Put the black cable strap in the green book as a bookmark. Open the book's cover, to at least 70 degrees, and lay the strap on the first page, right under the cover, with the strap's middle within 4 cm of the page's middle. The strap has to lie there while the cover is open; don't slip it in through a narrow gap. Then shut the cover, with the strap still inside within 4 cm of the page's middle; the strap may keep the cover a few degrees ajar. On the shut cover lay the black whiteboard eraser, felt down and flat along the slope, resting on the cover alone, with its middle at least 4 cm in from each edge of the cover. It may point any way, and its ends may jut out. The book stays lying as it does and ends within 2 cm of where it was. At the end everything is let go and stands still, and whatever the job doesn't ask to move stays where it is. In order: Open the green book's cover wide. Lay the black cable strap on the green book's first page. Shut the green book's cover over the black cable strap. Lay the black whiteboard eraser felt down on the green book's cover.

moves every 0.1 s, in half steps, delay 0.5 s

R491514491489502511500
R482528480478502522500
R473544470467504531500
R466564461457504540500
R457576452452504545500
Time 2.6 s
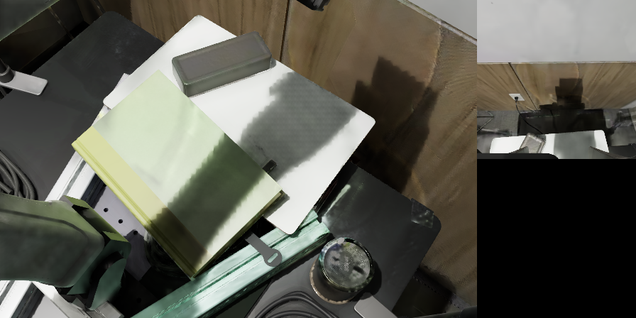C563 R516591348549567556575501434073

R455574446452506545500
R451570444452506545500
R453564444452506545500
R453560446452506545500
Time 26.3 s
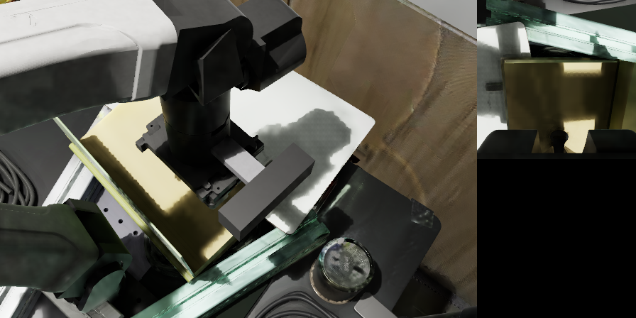C563 R483626315498600499429498430011

R500500500500500500513
R500500500500500500510
hold
hold
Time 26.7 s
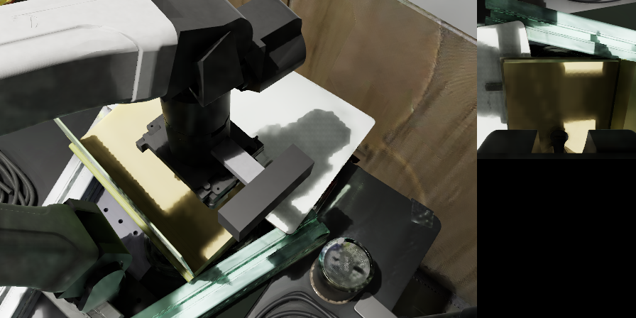C563 R483626315498600499429498430011

hold
hold
R511466485498500496520
R522432472495500492520
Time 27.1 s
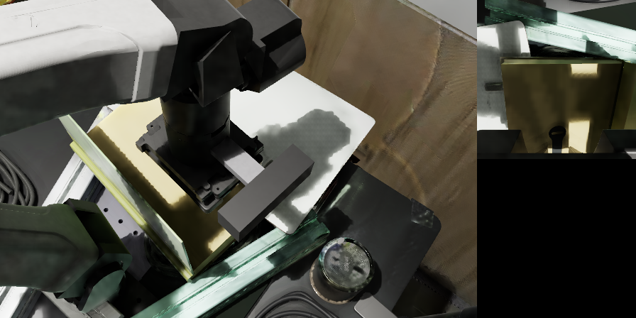C563 R483626315498600499429498430025

R536420453493502485510
R545424438490500479500
R541444422484498479500
R524464436485494487500
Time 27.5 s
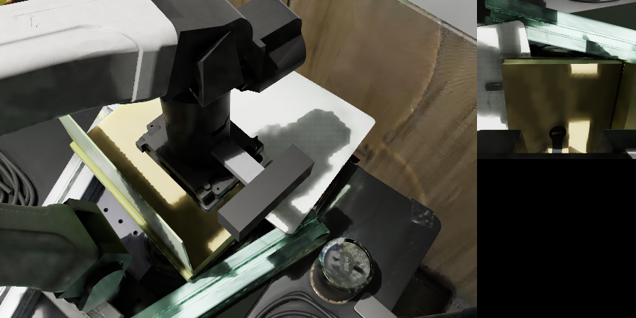C563 R483626315498600499429498430029

R528464437485494485500
R534458435484494483500
R545448426484496477500
R535458443486494481500
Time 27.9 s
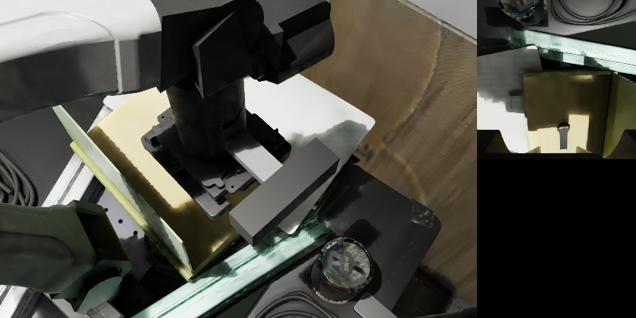C563 R490616310506600500425504434043

R533458443484492483500
R537456438484494481500
R548448427484496477500
R537460442486496483500
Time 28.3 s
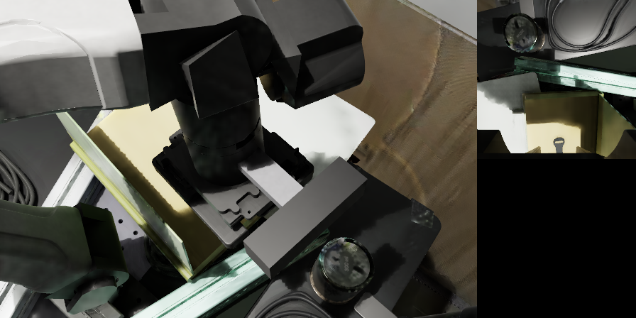C563 R495612302512599495425506435043

R518466438484494481500
R502472432484494481500
R499474440486496483500
R481482449489494487500
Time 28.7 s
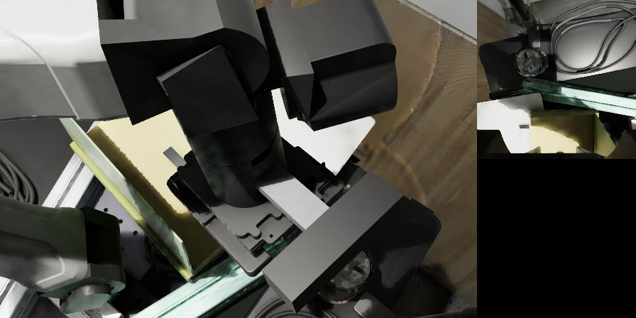C563 R501606294521597491425510435043

R471494465491490493500
R465500467493492495500
R472502478494492497500
R476502484496492498500
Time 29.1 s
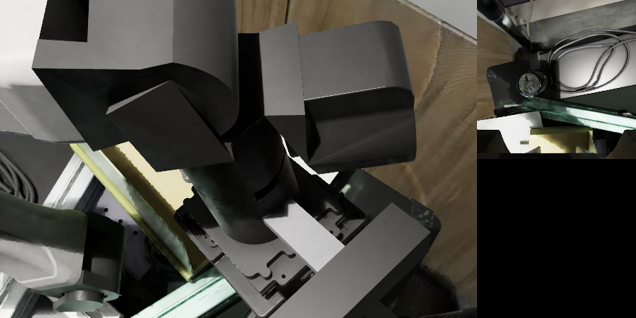C563 R503602284529595486424514436043

R479504486496492500500
R478504484
R481502486
R481502488
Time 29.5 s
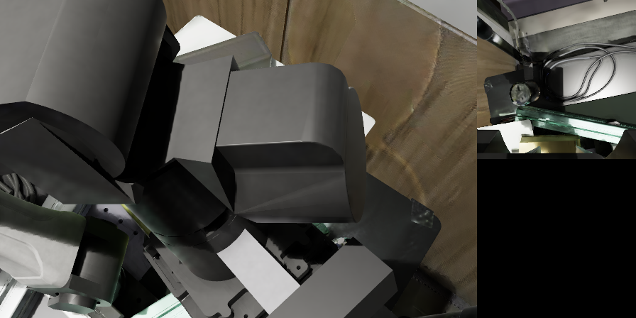C563 R500600278534592482425516436043

R479504490498496500500
R479504490
R481502492
R488502495
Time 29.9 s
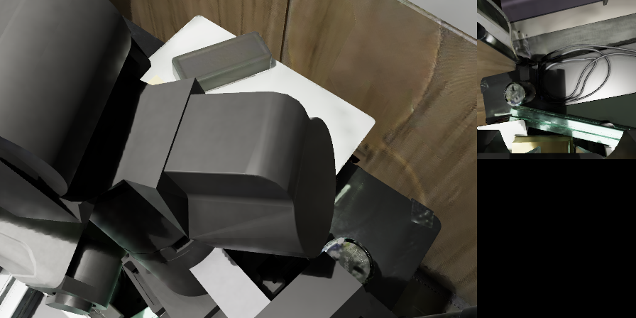C563 R497601276535592482426516435043

R490502499500494502500
R492502501
R492502501
R492502501
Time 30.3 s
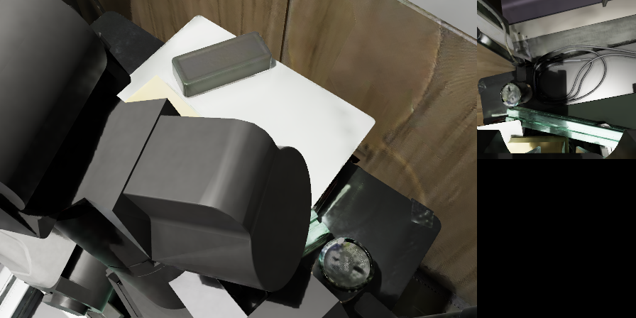C563 R495601274537591481426516435043

R492502499
R494502499
R494502501
R496502500
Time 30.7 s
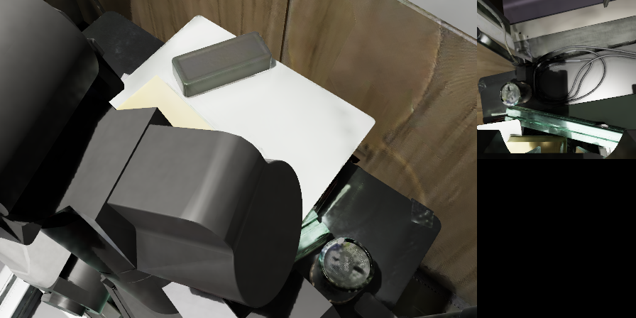C563 R494601274537591482427517434043

R496500502
hold
hold
hold
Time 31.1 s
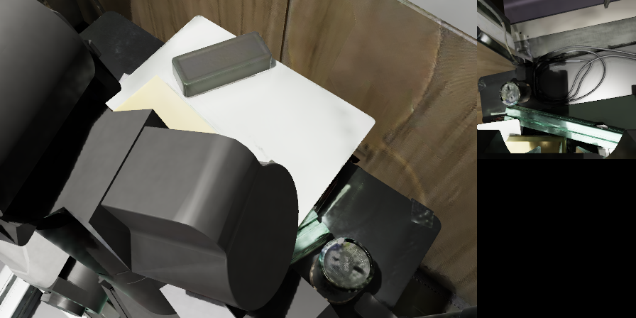C563 R494601273537591482427517433043

hold
hold
R484504520502502496500
R464506541505502491500
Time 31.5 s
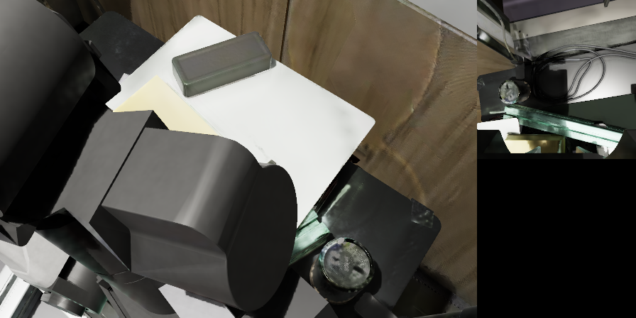C563 R493601274537591482427516433043

R447510559509502489500
R440512566511504491500
R465518555511506509500
R490526543508508525500
R527526536497518530487
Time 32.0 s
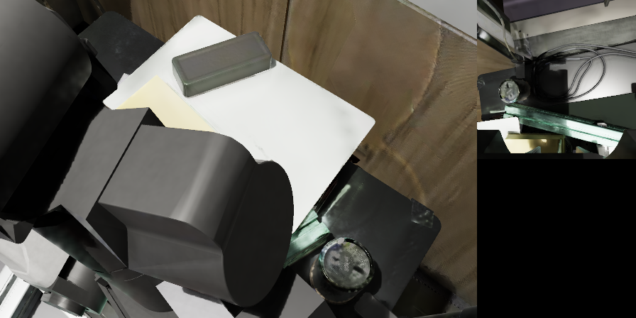C563 R492601275538591483428517433043

R550522540486520527487
R560520541478520520495
R563514534475522512507
R565512528474520506500
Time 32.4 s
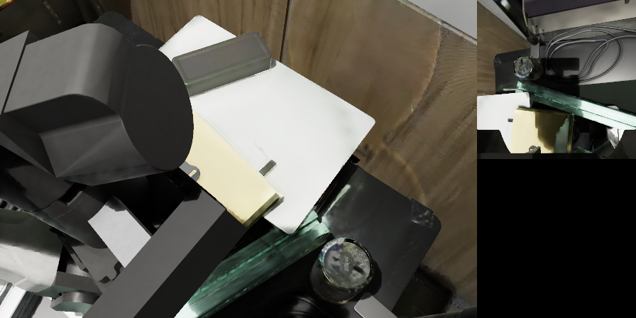C563 R485602286544590491435525428043

R561514529476516506500
R557518529476512506500
R555520531477508508500
R551524529477506510500
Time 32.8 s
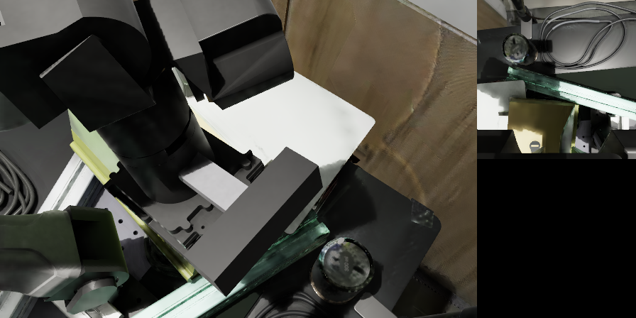C563 R489608294523596484432504427032

R545526528479504510500
R532516517486502503500
R530512515490502499500
R530510515490500499500
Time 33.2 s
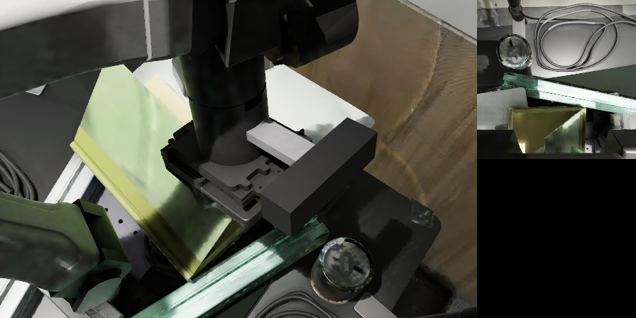C563 R495613299509595469429485431031

R530512515490500501500
R528514516490500501500
R525510514492500499500
R525508514494500497500
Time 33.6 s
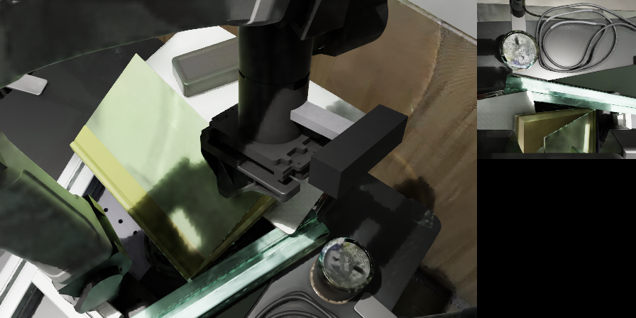C563 R500618302500592460431471434031

R521504512496498496500
R521504512496498496500
R525502514497498494500
R526502516497498494500
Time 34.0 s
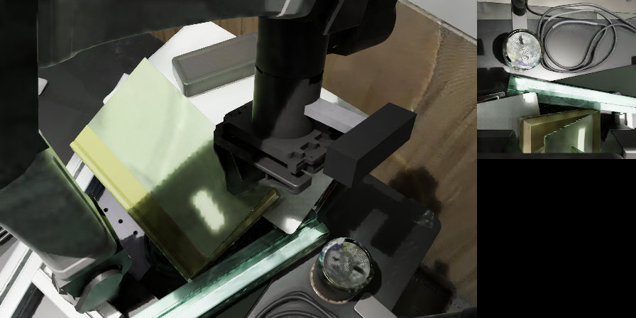C563 R502620304496590456431466436031

R521502512497498494500
R519500508497498494500
R517500507497498494500
R517498507497498494500
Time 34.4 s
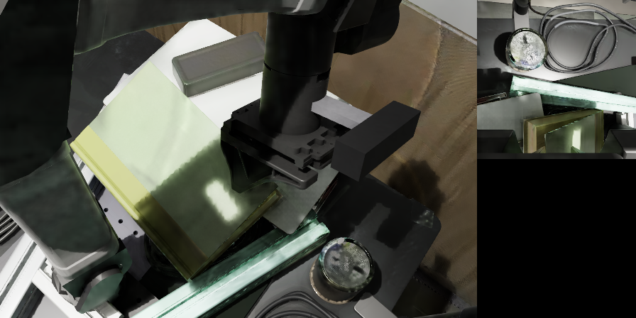C563 R503621305495589454432463436031

R517498507497498494500
R514498505
R508500501
R504500502
